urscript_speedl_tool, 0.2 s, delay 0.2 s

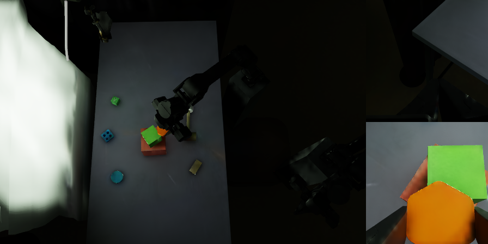R -71 1092 319, -45 83 -33, -57 1 82, 42. L 383 1028 12, -57 65 -50, -65 1 76, 0. Camera 1297, 0 95 30, 100 0 0

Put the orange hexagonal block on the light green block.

speedl(in_tool([0.010, 0.025, 0.071, 0.00, 0.00, 0.00]), a=5) # right
rq_move(168) # right
speedl(in_tool([0.000, 0.000, 0.000, 0.00, 0.00, 0.00]), a=5) # left
rq_move(255) # left
